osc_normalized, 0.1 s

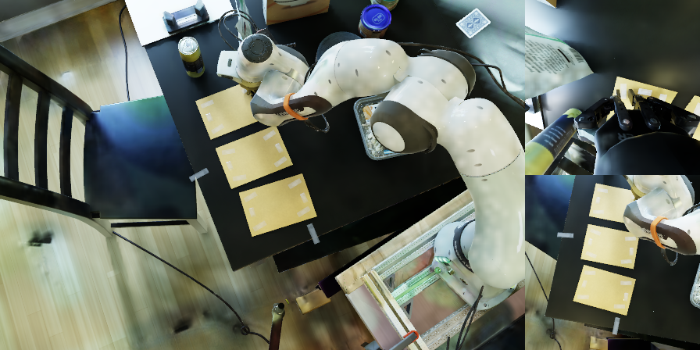R 703 210 19, 20 1 -98, -98 -7 -20, 24. Camera 152 485 1383, 22 -12 -97, -54 -84 -1

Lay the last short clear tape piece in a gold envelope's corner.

[0.000, 0.000, 0.000, 0.000, 0.000, 0.000, 0.45]
